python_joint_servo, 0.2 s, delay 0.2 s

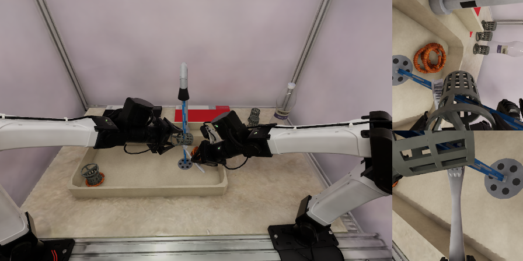R joints 51 80 49 -13 -11 46, 219 -77 134, 30 67 -68, 27 -74 -61, 12. L joints -53 98 68 -4 5 -86, 287 -9 176, 42 -72 -55, 27 -47 84, 56. Camera -199 -35 638, 75 -7 -66, -7 -100 2
right.servo_j([0.894, 1.404, 0.861, -0.226, -0.186, 0.800])
right.gripper.move(0.012)
left.servo_j([-0.924, 1.708, 1.186, -0.063, 0.092, -1.505])
left.gripper.move(0.056)

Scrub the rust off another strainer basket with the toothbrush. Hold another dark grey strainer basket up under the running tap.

right.servo_j([0.901, 1.401, 0.860, -0.214, -0.166, 0.330])
right.gripper.move(0.000)
left.gripper.move(0.016)
